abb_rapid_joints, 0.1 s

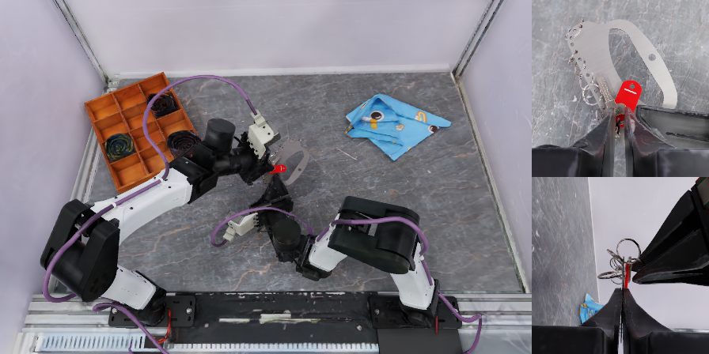R joints 68 116 37 78 47 -88, 289 16 126, 93 36 -1, 3 -3 100, 2. L joints -33 85 53 0 23 13, 316 28 153, 44 -76 -49, -86 -51 1, 7. Camera -164 2 955, 49 4 -87, 1 -100 -4
T_ROB_R: MoveAbsJ [67.5,116.2,37.2,78.0,47.0,-87.5], vmax, fine, tool0;
T_ROB_R: g_MoveTo 1.8;
T_ROB_L: MoveAbsJ [-33.4,84.6,52.7,0.3,22.9,13.3], vmax, fine, tool0;
T_ROB_L: g_MoveTo 6.9;

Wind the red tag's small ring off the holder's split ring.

T_ROB_R: MoveAbsJ [67.4,116.3,36.9,77.6,46.4,-87.6], vmax, fine, tool0;
T_ROB_R: g_MoveTo 0.0;
T_ROB_L: g_MoveTo 7.0;
